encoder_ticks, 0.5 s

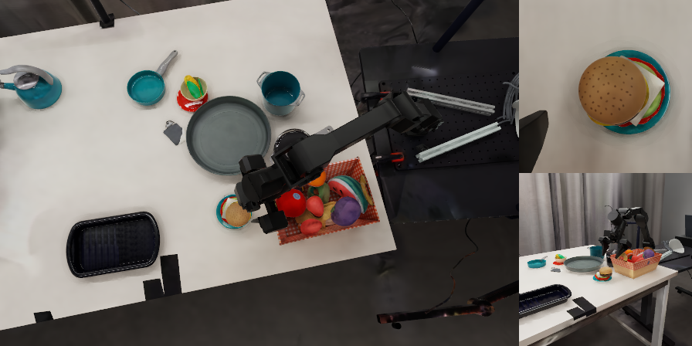R joints 25 132 127 -53 3 9, 524 232 126, 51 18 -84, 27 -96 -4, 86. Camera 505 374 954, -1 -26 -97, -100 7 0
2330,3547,3497,1445,2082,2148,86

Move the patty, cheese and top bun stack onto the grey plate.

2335,3579,3536,1440,2084,2150,86
